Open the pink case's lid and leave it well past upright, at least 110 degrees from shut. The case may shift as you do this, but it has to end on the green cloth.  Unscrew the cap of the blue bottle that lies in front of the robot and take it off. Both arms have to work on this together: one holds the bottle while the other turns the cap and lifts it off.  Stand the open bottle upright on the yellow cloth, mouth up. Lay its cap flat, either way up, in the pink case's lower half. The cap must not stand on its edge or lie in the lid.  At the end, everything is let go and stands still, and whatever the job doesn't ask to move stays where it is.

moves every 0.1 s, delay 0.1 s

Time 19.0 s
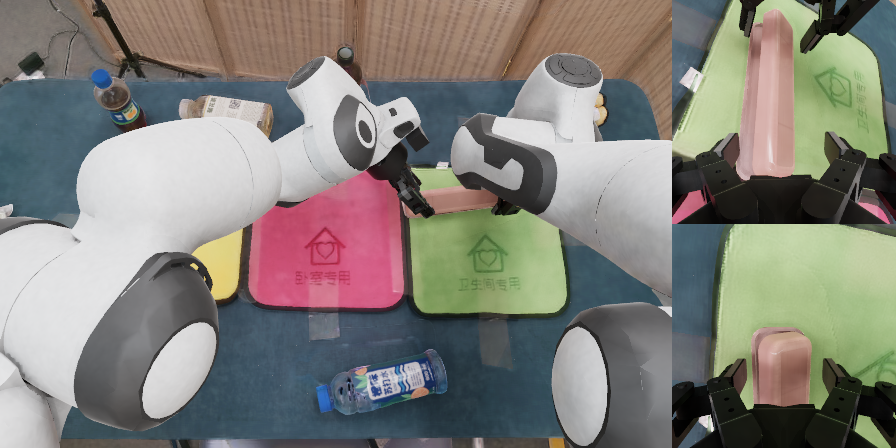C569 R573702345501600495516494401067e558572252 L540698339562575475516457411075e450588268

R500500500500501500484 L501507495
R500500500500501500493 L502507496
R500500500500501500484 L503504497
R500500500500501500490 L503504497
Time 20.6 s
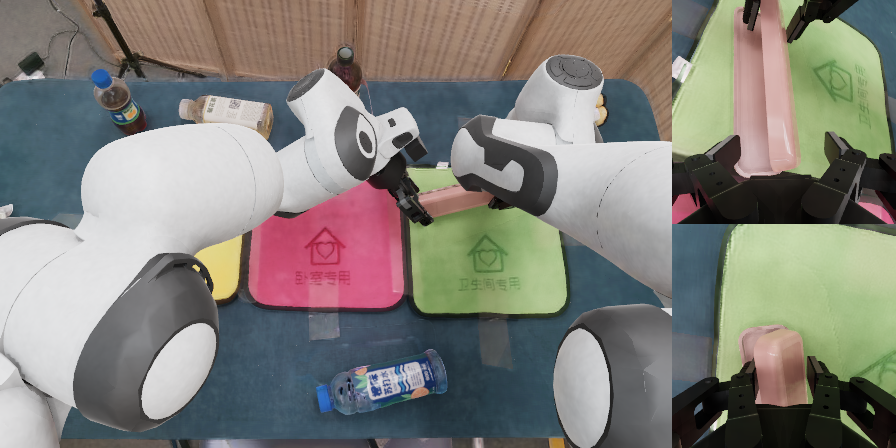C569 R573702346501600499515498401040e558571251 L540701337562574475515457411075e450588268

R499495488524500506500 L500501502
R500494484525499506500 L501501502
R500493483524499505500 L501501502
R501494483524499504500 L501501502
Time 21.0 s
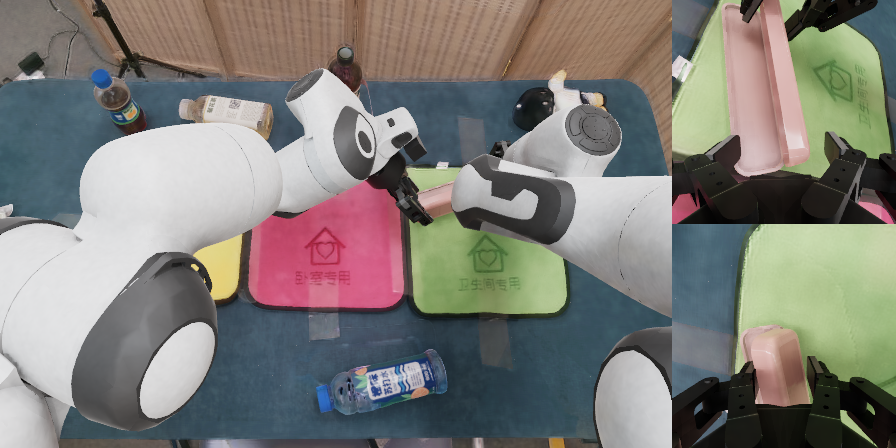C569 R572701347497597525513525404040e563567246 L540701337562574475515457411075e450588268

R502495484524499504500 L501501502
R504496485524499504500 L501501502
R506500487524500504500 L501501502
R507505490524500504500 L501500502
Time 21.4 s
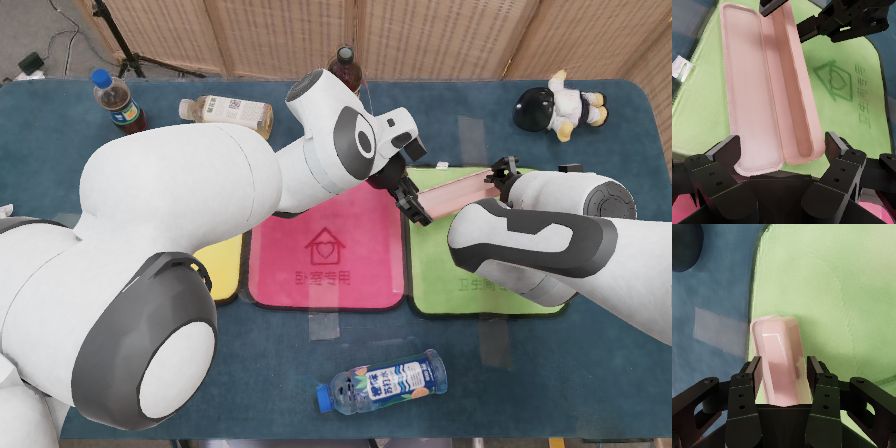C569 R572697343493586550512551415040e576567241 L540701337562574475515457411075e450588268

R504510493525499504500 L501500502
R501512497517499504500 L501500502
R499513499510499503500 L501500502
R499509501504499502518 L501500502
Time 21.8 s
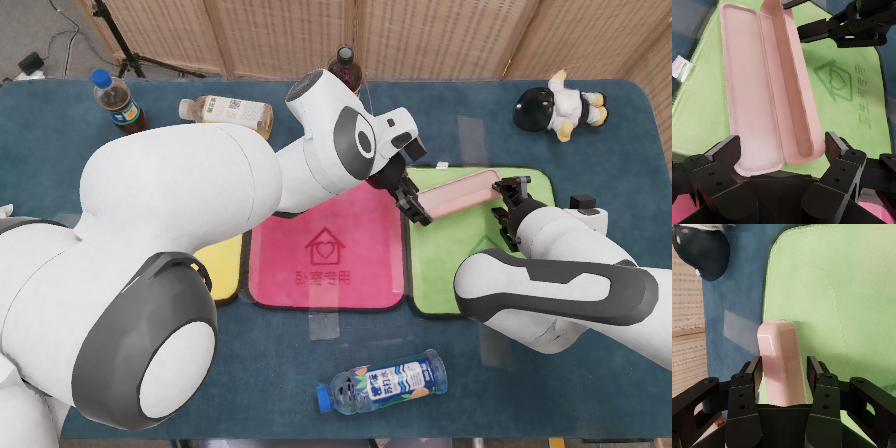C569 R573696340491572568510569428040e593575239 L540701337562574475515457411075e450588268

R499504500501499500518 L501500502
R501498492500498500516
R503492483
R507484471495499499500 L496495499500501500510
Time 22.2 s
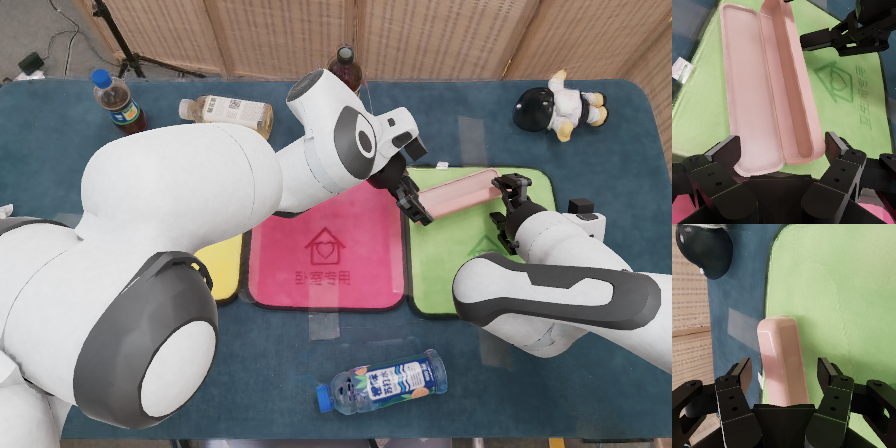C569 R572696340490570570509571430058e596576238 L540701337562574475515457411075e450588268

R509476461491499498500 L491490497500501500510
R509476462489499497500 L490488496500501500509
R510471460487499495500 L482483495504501501500
R511469458486500493500 L476477493508501501500
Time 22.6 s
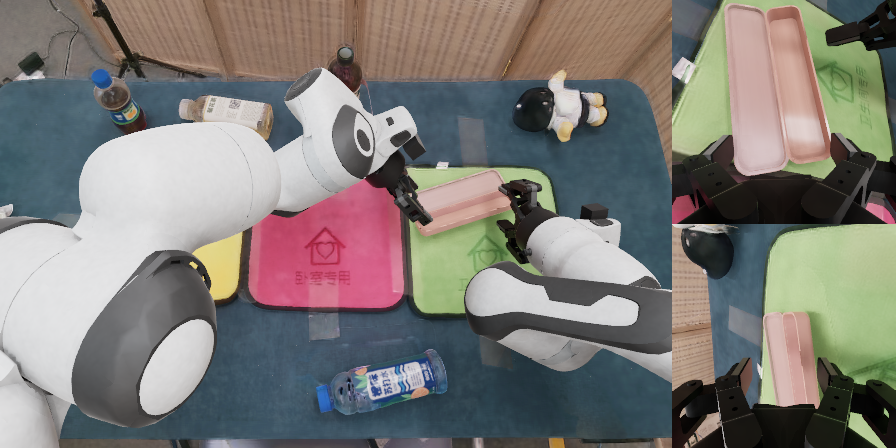C569 R574690333489573567510568427058e594569231 L540701338563574475515457411085e449588268

R512467456485501492500 L470473489511501502500
R512475463488501493500 L474473486509500503500
R504473453486502491508 L465463483513500504500
R495471443484502489508 L457455482517500505500
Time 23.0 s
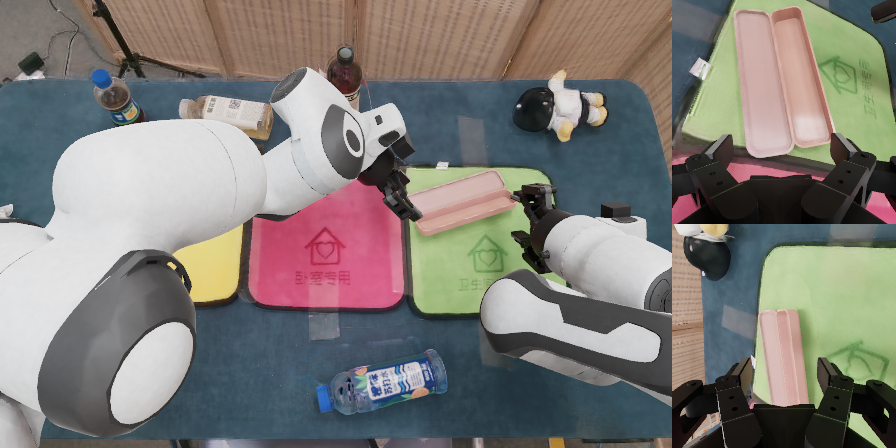C569 R575680325492580559513559421059e583555219 L535698339563575481514465407085e447583266

R486475440483501489513 L454450481516504506500
R485481437482502487506e441471437 L452448478511507507500
R483487434481502487506e456479434 L454448479508510508500
R486492440482502487500e467484442 L463460481505509507500
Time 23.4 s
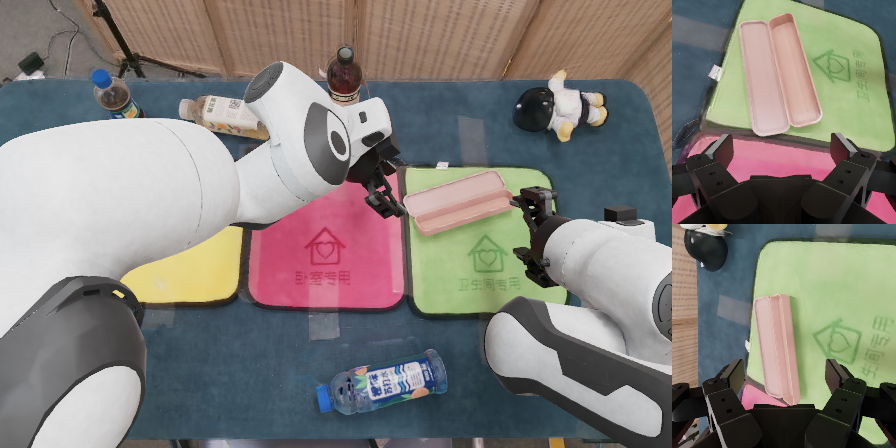C569 R569672317494585553515553417072e572547207 L526687339561579490512479403085e443572259

R481493438482503486506e477488438 L462464481505510508500
R478491436482503485505e485492433 L460467481505511509500
R474488436483503484505e495496429 L457465480505513510500
R481484448488503486500e504499435 L462470482504510509500
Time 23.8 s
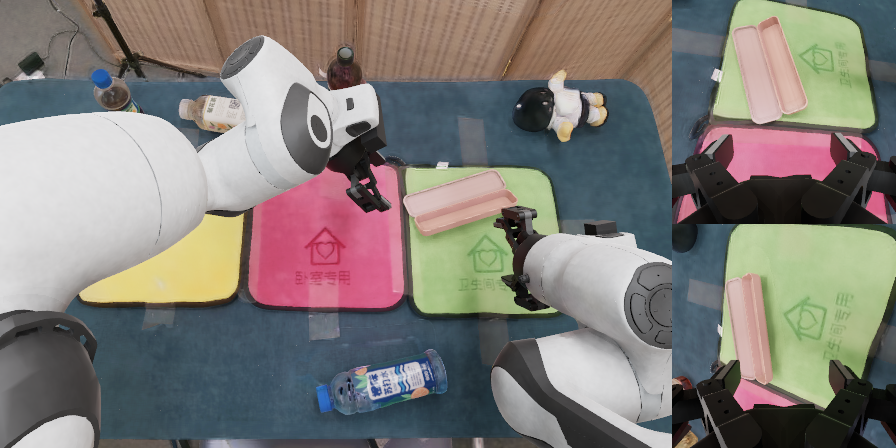C569 R562673305498591541518540410078e567545198 L519677337557581489504484401085e440564253

R480477455492503488505e515503434 L460468481505510509495
R479474463495502491505 L458467479505511509495
R473477467496501495505 L454465477506512510500
R479482476498501497500 L459470479505510509500
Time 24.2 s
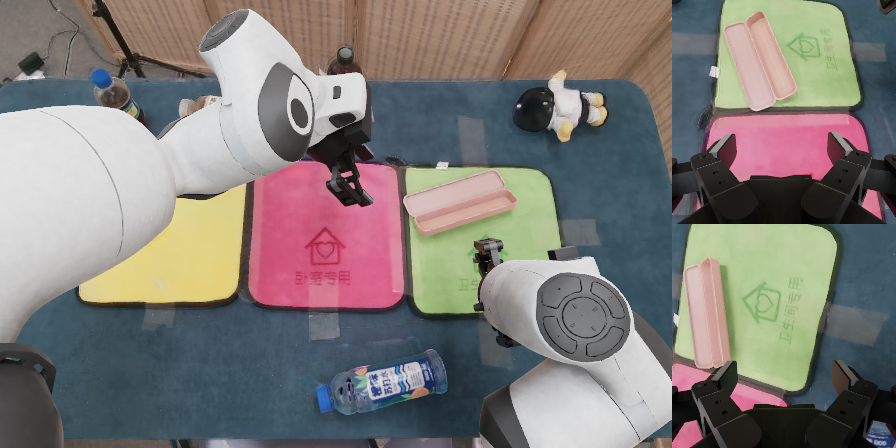C569 R554672291511595528521525405083e567544186 L512670336552584486494488401079e438560248

R475487477497500498500e525509474 L457470478505510509500
R471490476495500497500e526509483 L455470476505511509500
R464491474494500497500 L451468475505512510500
R469490481496500498500 L458473478504509509500
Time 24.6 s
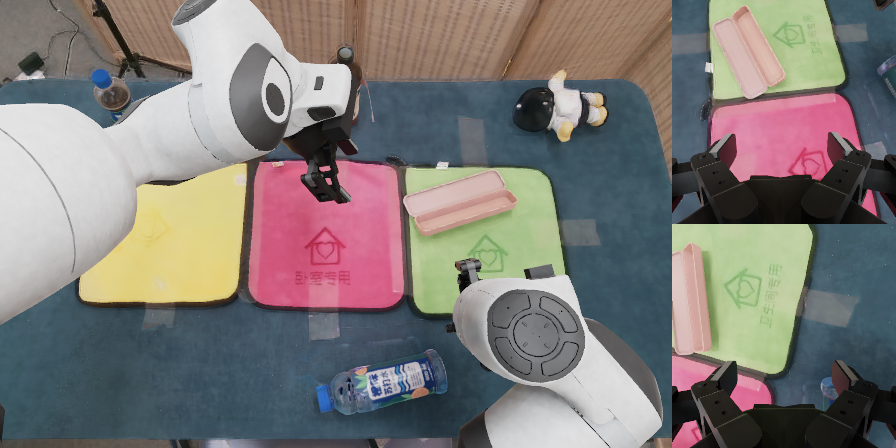C569 R547671283517596522521518404083e571545180 L504662334547587485484492402079e436556242

R468492480496501499500 L456473477505509509500
R467495477494501499500e520506504 L454473476505510510500
R462497472493502498500e519505510 L450472474506512510500
R467496478494501500500 L457476476505509509500
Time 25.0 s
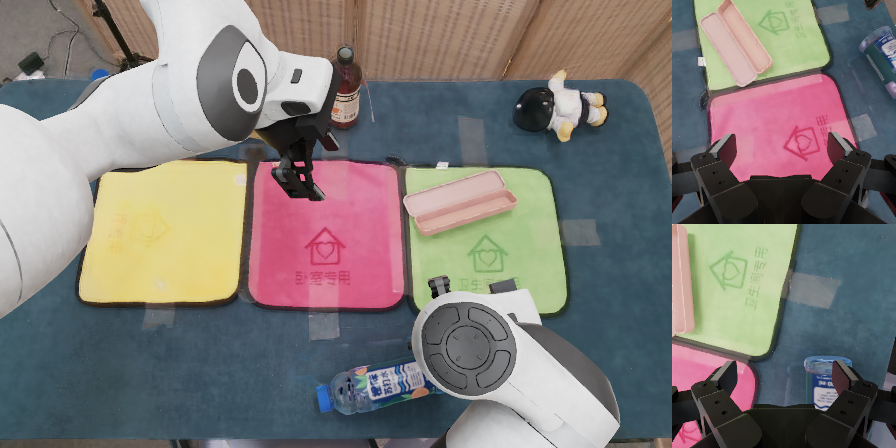C569 R538672276522596517522512403083e573546180 L495656332542589484475495403079e434552236

R465497479494501500500 L455475475505509509495
R466499479493502500500 L453476474505510510495
R463502477492502498500e499499525 L449474473505512510500
R469501484493502498500e498499524 L456478475505509509500
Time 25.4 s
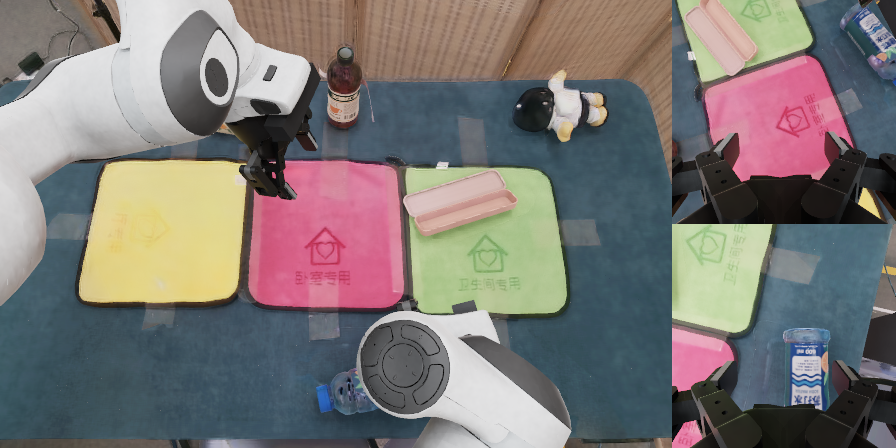C569 R529674268524596511522505403083e575546184 L486650329536592484465498406075e433549230

R468507485495501499500 L454478475505509509500
R468513486497502500500 L452479474505510509500
R466518484 L448478472506511510500
R472516488 L455481475505508509500
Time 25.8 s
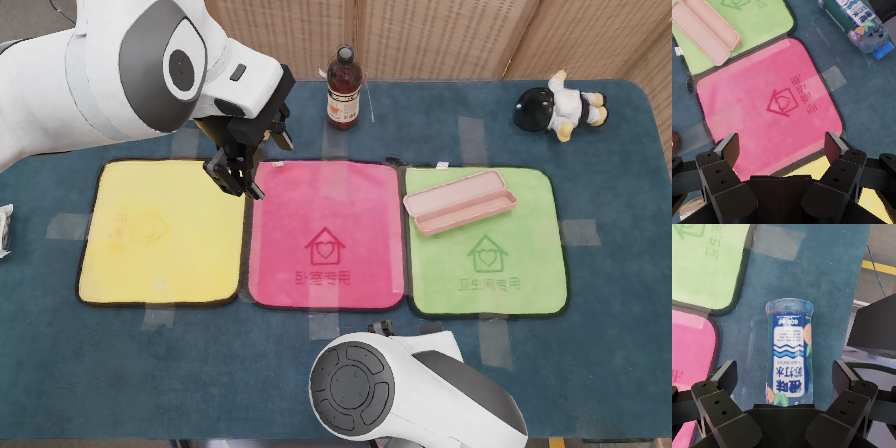C569 R521676261525596507522501403083e574546189 L476645327530594485455500411075e432547224

R480511493e484497520 L453480474505509509500
R487505499e492499515 L450480472505511510500
R491501503 L445480472506512510500
R492498506 L441480472507513510494
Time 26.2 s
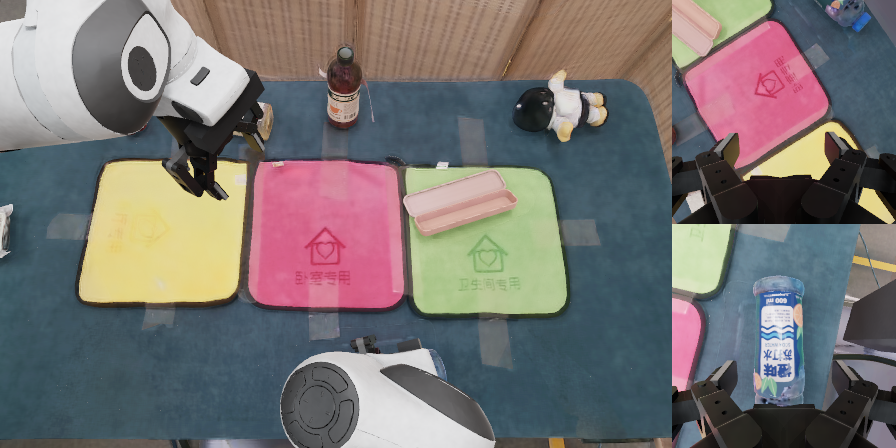C569 R516680257527596506522500402083e570545194 L466641324524596487446502416075e431545218

R493497508 L439480471507513510494
R493496508 L440481471507513510495
R493496507 L441483471506513511500
R495498504 L442485472506513511500
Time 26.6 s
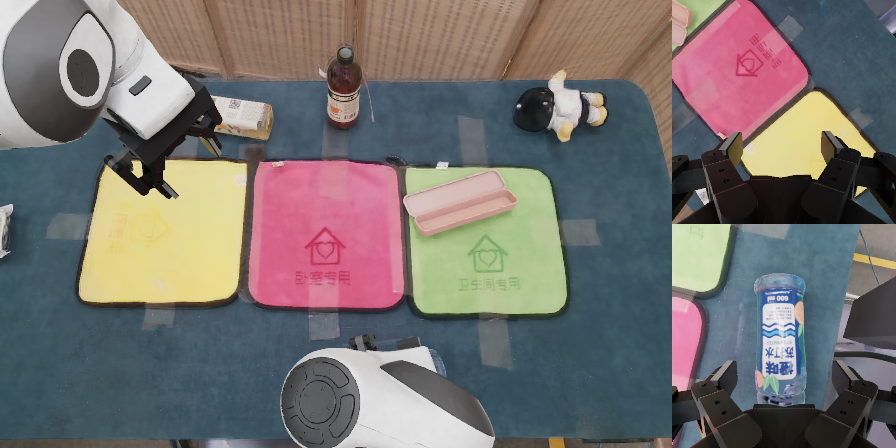C569 R515680258526596506521500402083e570545194 L451637322516598490434503425069e430544212

R498500502 L446487474506512510500
R500501500 L457490476505509508500
L462492478505508507500
L466494480505507507500
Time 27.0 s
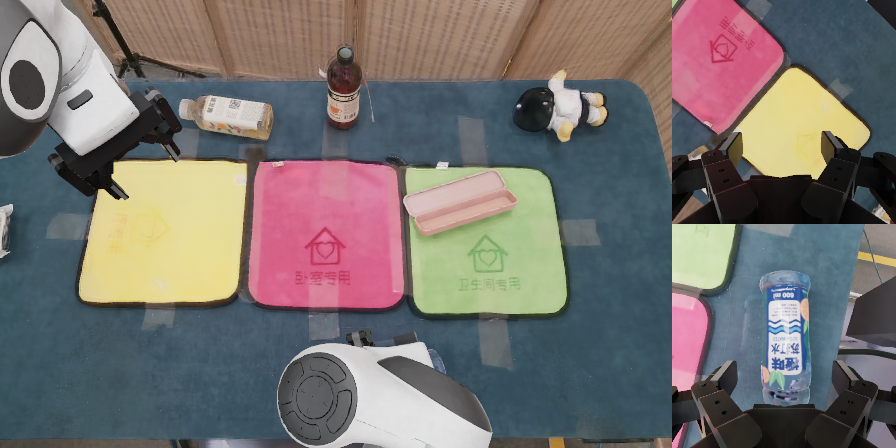C569 R514679259525597506521501402083e570545195 L439634319509599493425503434069e429543206

L468495482505506507500
L471495482504505507500
L473495483504504506500
L476494483504504506500
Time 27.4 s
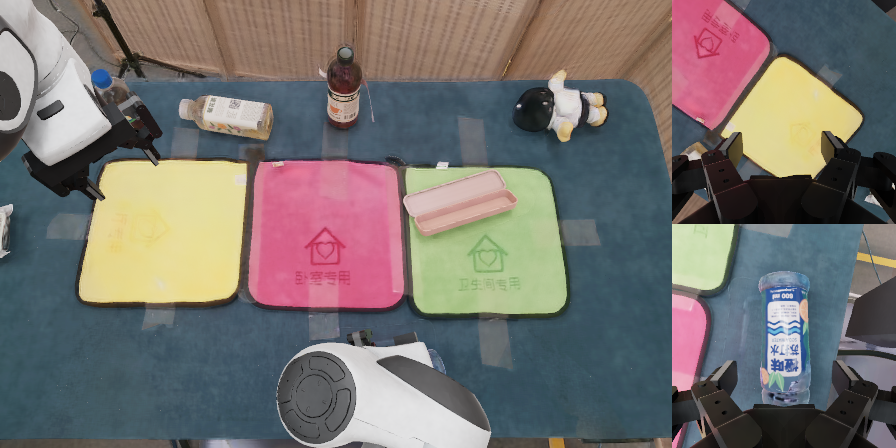C569 R515680259526597506521500402083e569545195 L432634319506600495421502439069e428543204

Re505501503 L477494483504503506500
Re505501503 L478494483504503505500
L479494483503503505500
L480495483503502505500
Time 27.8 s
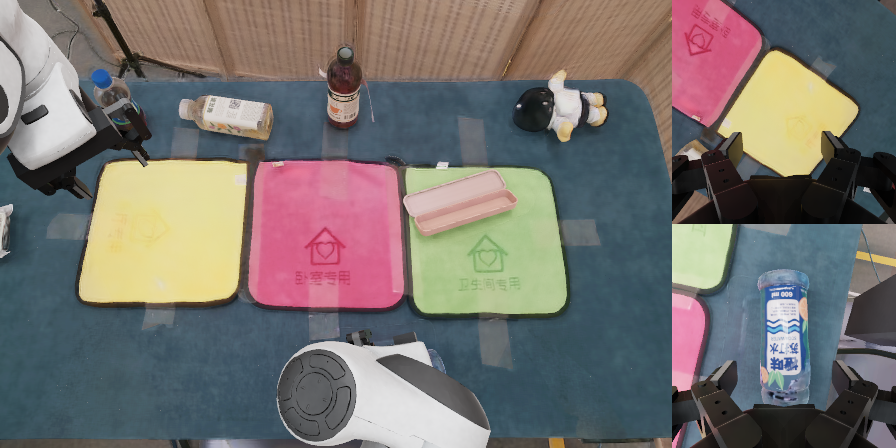C569 R514680259525597505521500402083e570545196 L429633319504600497418502442069e428543203

R501499500 L482495483503501505500
R502499500 L485495483503500504500
R502499500 L487495483502500504500
R502498501 L488495483502500504500
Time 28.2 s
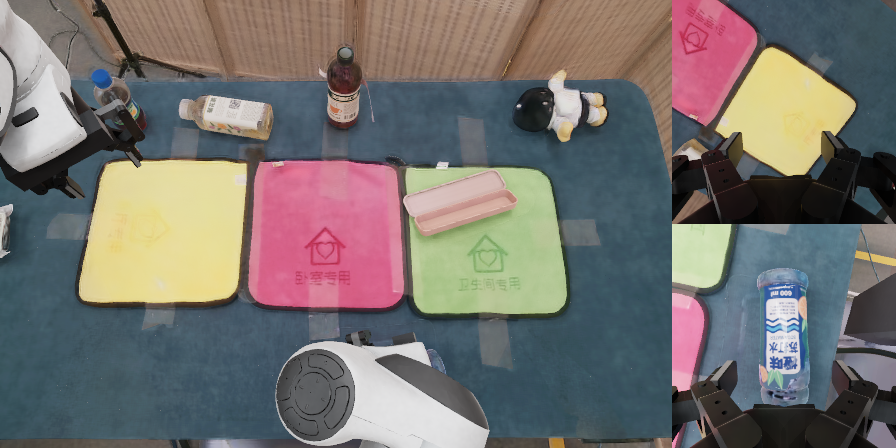C569 R514680258525597505520500402083e570545196 L427633318503600497417501444069e428543203

R501498501 L489495483502500504500
L489495483502499504500
L491495484502499503500
L494495488502499502500
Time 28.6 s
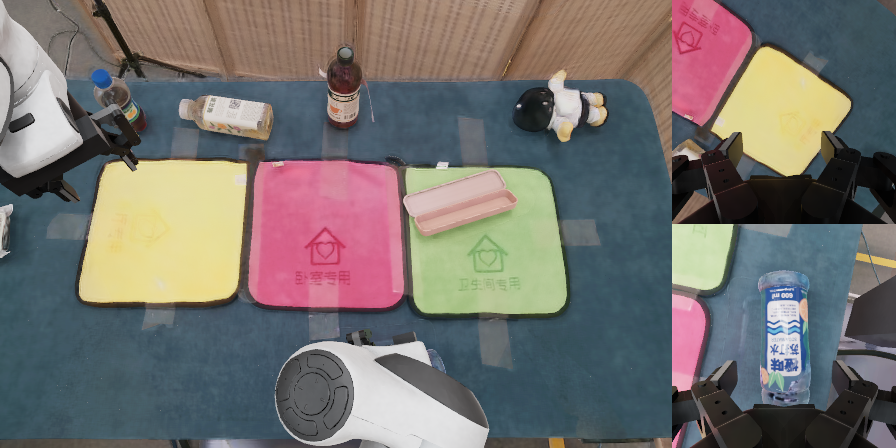C569 R515680259526596505521500402083e570545196 L426633317501600497417500444069e428542201

L497495492
L499497497
hold
L501501503
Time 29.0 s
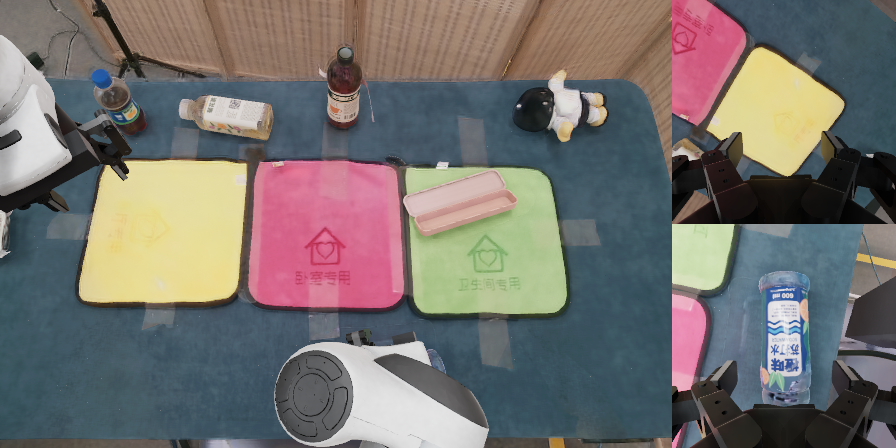C569 R515680259526596506521500402083e570545196 L424632313500600499417500444069e429542196

L501502504
L501502504
L501502504
L501502504
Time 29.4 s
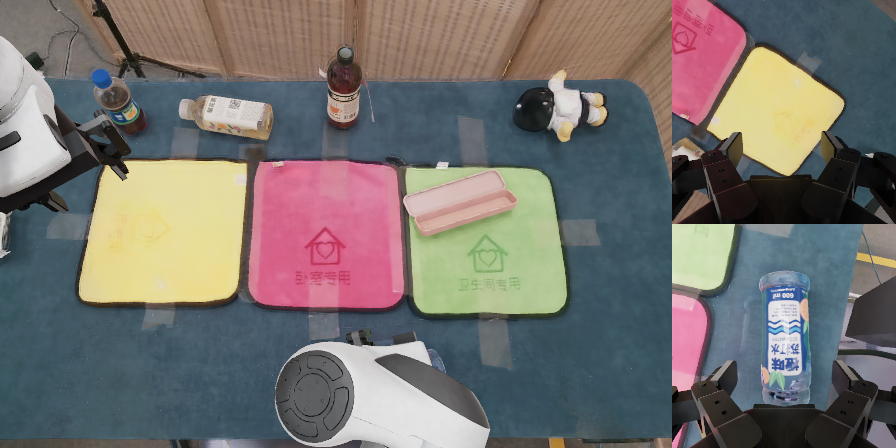C569 R514679259526596506521500402083e570545196 L424632313500600500417500444069e429543196

L501502504
R501502499 L501502504
R501502499 L501501504
R501502498 L501501504
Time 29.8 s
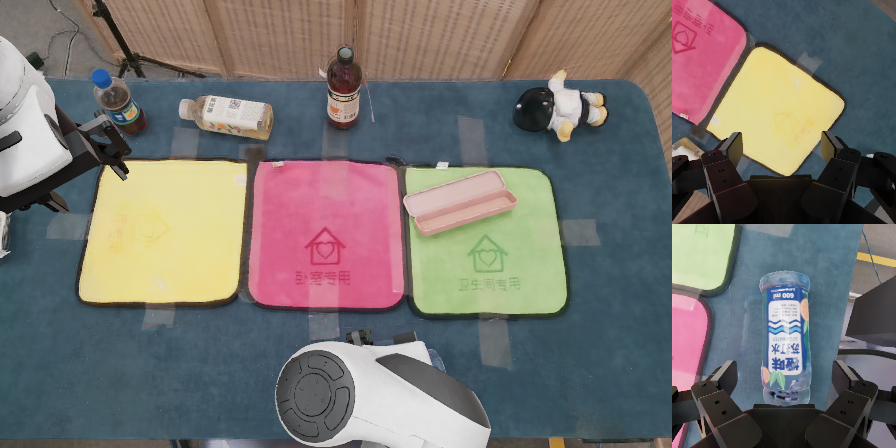C569 R514679259525597506521500402083e571545196 L424632313500600499418500443069e429542196

R500501498 L501499503
L501498503
L501498501
hold
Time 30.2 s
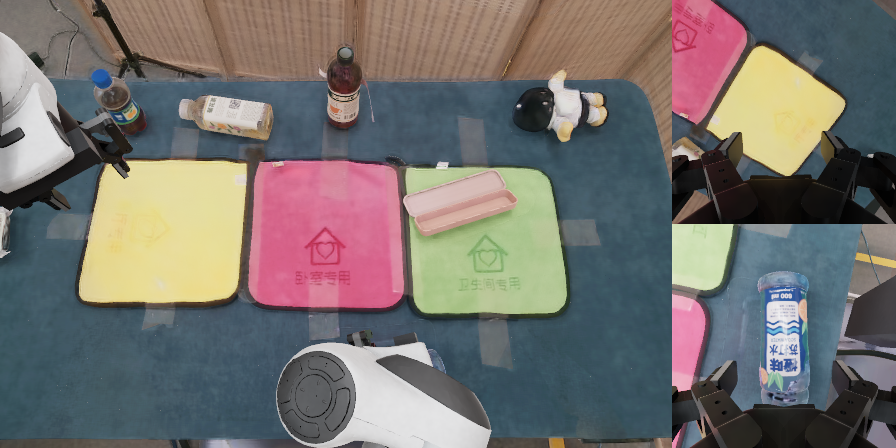C569 R515680259526596505521500402083e571545196 L424632314500600499418500443069e429542197

hold
L501500498
L501500498
R503514501 L501500498
R508529502
R511539502
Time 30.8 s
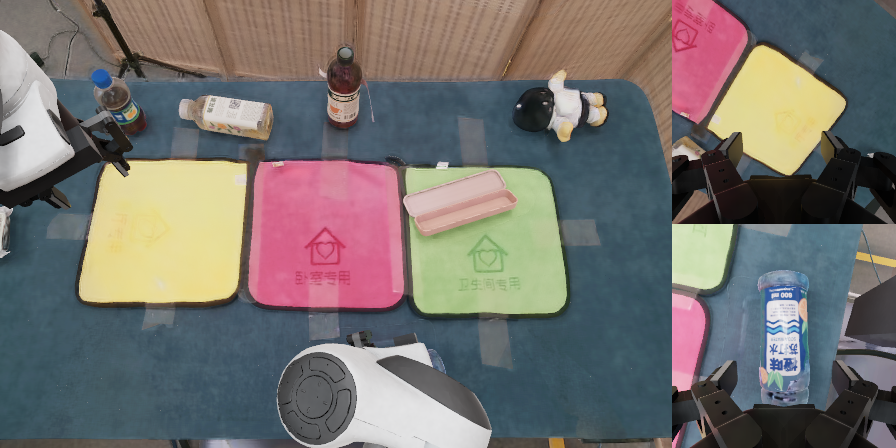C569 R515680258525597506521500402083e570545196 L424632315500600499418500443069e429542197

R516549504500500498500
R518554507500500496500
R519553510500500495500
R518546512500499494495
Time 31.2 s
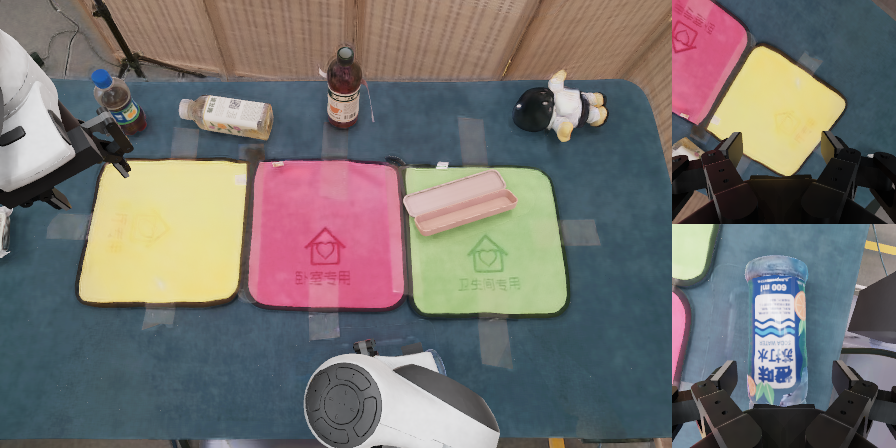C569 R516691257520598505521501402083e562544200 L424632314500600499418499443069e429542197

R516538512501499494495
R512526512501499495489
R511519509500499495494
R510513508500500495460
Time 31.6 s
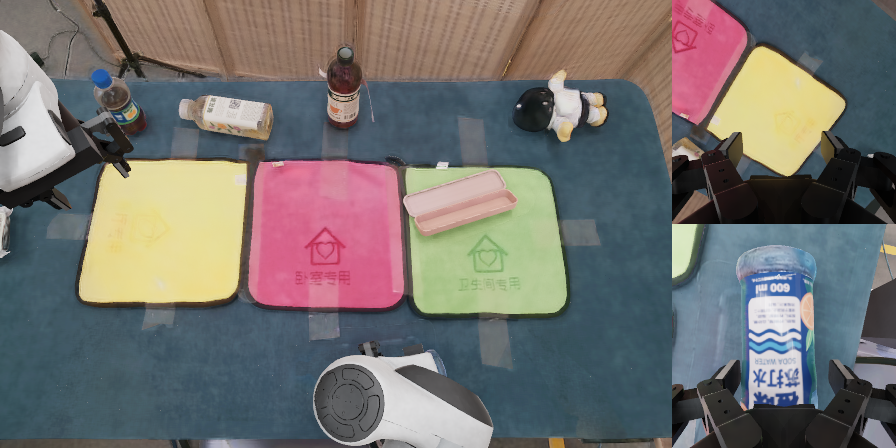C569 R519700258522597506522501402075e548544206 L424632314500600499418499443069e429542197

R509510506499500496460
R508509506499500496460
R509510505499500496460
R509510505499500496460e479503507
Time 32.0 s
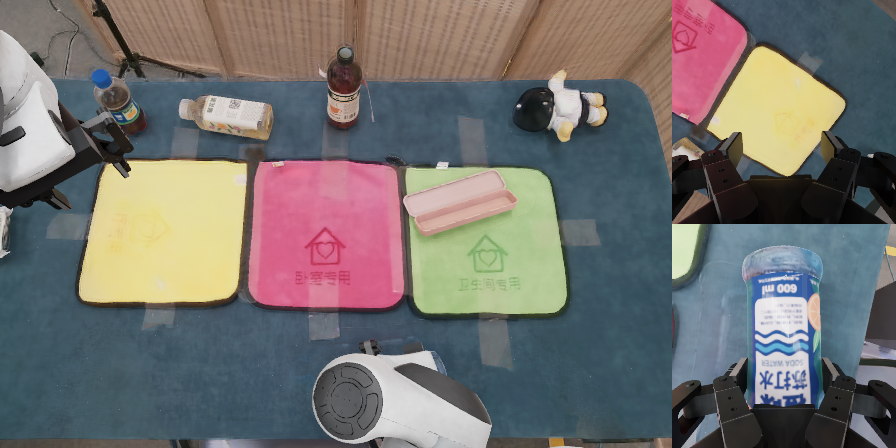C569 R519700259522597506522501402060e547544206 L424632314500600499418499443069e429542197

R509510505499500496460
R509510505499500496460
R509510505499500496490
R509510505499500496490
R509510505499500496490
R509510505499500496490
R505496511499500498490
R502483517499501499490
R499470522499501501490
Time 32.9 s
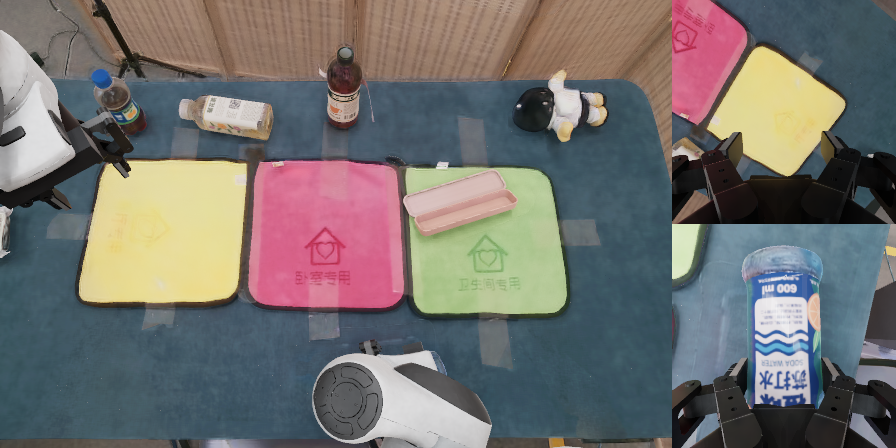C569 R519700259522597506522501402060e548544206 L424632314500600499418499443069e429542197

R488462529499502507490e551500490
R478456533499502514490e558502491
R472455532498503518490
R467459530497502519490
